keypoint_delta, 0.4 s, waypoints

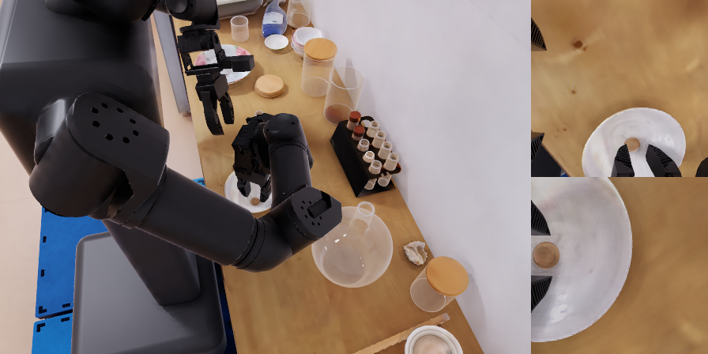R -27 894 573, 1 100 0, 93 -1 -37, 35. L -112 820 737, 21 89 -40, -29 -34 -90, 68. Camera 935, 0 82 58, 100 0 0

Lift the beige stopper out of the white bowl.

R499516500508501495493500501 L500500500501502504499498496
